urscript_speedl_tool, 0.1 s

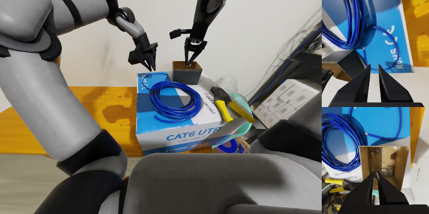R 125 150 442, -18 98 -9, 6 10 99, 10. L -42 175 438, 31 95 4, -92 28 28, 19. Base. Camera 486, 0 71 71, 100 0 0

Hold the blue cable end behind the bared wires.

speedl(in_tool([-0.008, 0.004, -0.126, -0.19, 0.36, -0.12]), a=5) # right
rq_move(239) # right
speedl(in_tool([0.000, 0.000, 0.000, 0.00, 0.00, 0.00]), a=5) # left
rq_move(200) # left
set_base([0.000, 0.000, 0.00])
